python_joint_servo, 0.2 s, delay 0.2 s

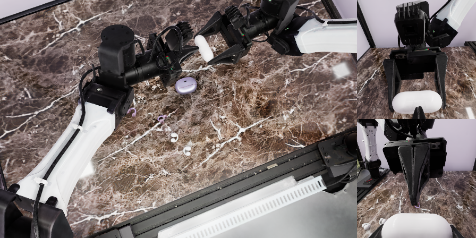R joints 27 116 63 47 -73 -5, 358 -72 190, -9 100 -3, 100 9 -3, 68. L joints -39 114 82 10 44 18, 353 -36 218, 8 -96 -26, -100 -7 -3, 0. Camera 126 91 766, 17 -7 -98, -37 -93 0
right.servo_j([0.475, 2.028, 1.103, 0.814, -1.266, -0.080])
right.gripper.move(0.068)
left.servo_j([-0.679, 1.982, 1.427, 0.182, 0.773, 0.311])
left.gripper.move(0.000)

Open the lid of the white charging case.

right.gripper.move(0.064)
left.servo_j([-0.679, 2.010, 1.428, 0.165, 0.768, 0.291])
